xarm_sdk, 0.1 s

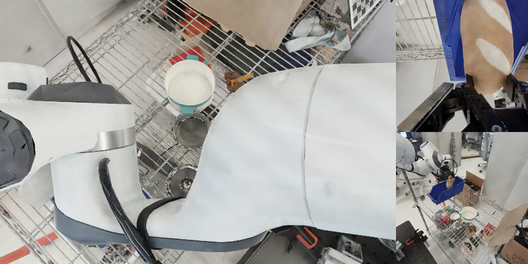R 791 386 203, 56 -2 -83, 1 100 -2, 42. Camera 417 325 748, 25 -24 -94, -70 -71 0
arm.set_servo_cartesian([790.8, 385.9, 203.4, -178.4, 34.3, -179.7])
arm.set_gripper_position(402)

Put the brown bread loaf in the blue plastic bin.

arm.set_servo_cartesian([800.1, 390.2, 165.5, -179.4, 36.0, -179.8])
arm.set_gripper_position(28)
